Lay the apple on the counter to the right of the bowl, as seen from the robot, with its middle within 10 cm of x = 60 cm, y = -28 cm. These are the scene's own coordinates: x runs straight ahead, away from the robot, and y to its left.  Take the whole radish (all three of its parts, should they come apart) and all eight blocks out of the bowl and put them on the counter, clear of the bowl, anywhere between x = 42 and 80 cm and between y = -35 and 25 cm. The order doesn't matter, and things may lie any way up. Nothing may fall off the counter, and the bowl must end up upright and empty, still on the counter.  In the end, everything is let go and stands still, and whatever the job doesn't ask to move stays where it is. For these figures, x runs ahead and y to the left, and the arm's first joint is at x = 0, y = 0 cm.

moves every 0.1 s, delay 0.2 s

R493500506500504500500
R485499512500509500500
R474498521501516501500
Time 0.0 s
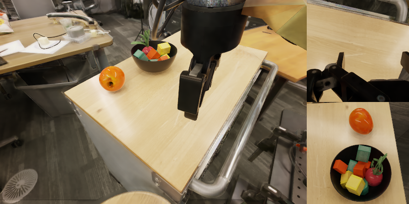C545 R522556299508600503453506412088e622441268

R464497530501521501500
R468499528501518500500
R466500531501519500500
R464500532501521499500
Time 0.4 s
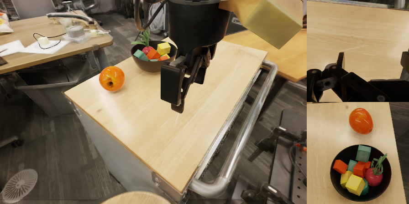C545 R516555303506600502442505419088e618442271

R470499528501518499500
R467498529501519499500
R466497531501521499500
R471497527501518498500
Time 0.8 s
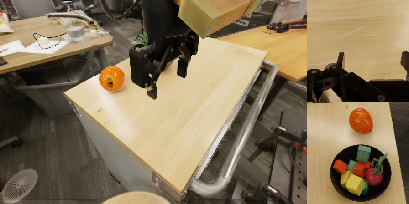C545 R507555310505600501428504431088e611444277

R469497529501520498500
R467497531501521499500
R472498527501518499500
R469498529501519499500
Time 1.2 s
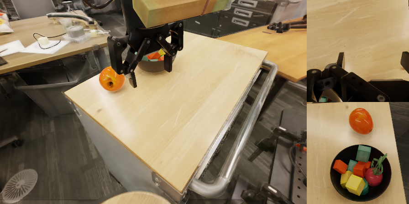C545 R498554317503600500416503445088e604447282

R467498531501521498500
R471498527501518498500
R468498529501520499500
R465499530501521499500
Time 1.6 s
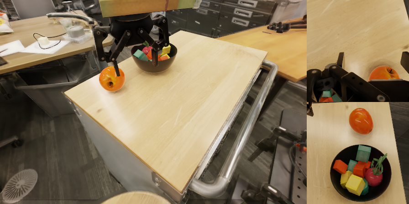C545 R490554324502600500407502462088e597451286

R470499525501518499500
R468499526501519498500
R469500525501519498500
R470499524501518499500
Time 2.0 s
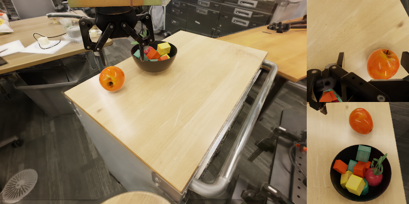C545 R481553332500600499402500480088e590456291

R472500523501516499500
R477501520501514499500
R481501517500512498500
R484500513500510498500
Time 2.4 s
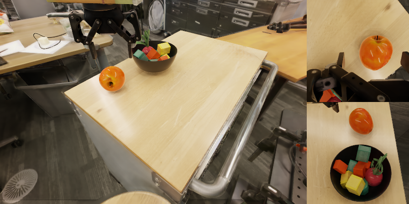C545 R473553338499600500400499496088e584462294

R488500509500507498500
R491502506500505498500
R494505504500504498500
R496507503500504498500
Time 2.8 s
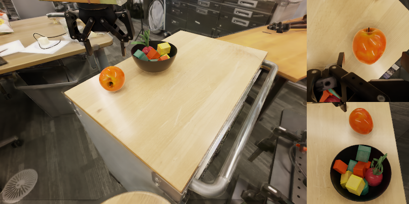C545 R469553342499600499400499504088e580467296

R497509503500504498500
R498508502501503498500
R498505502
R498502502
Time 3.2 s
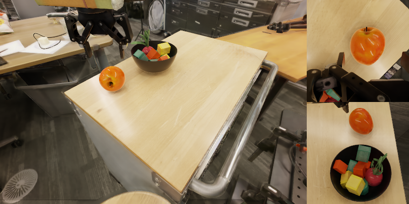C545 R468556342499600499400499506088e579468297

R498500502
R498499502
R498500502
R499500502
